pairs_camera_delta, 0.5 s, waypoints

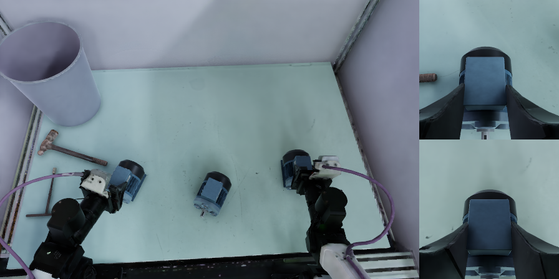R 276 81 881, 0 -77 64, 100 1 2, 44. L -260 116 843, 33 -69 65, 93 34 -11, 44. Camera 926, 2 -47 -88

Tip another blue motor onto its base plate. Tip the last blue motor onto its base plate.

R: position x=-12 y=+17 z=+12 rotation rx=-2.9 ry=-3.0 rz=-4.5 grip=-1 | L: position x=+3 y=+7 z=+8 rotation rx=-1.6 ry=-8.0 rz=-18.1 grip=-5
